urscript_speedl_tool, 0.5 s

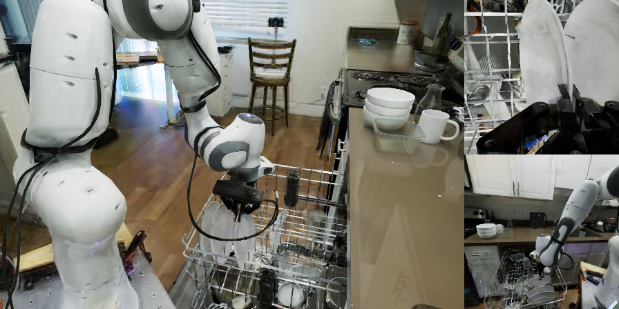R 25 643 735, -7 100 2, -95 -8 29, 7. Camera 488, 0 49 87, 100 -1 0

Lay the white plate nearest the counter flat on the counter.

speedl(in_tool([0.000, 0.032, -0.161, 0.06, 0.00, 0.01]), a=5)
rq_move(254)
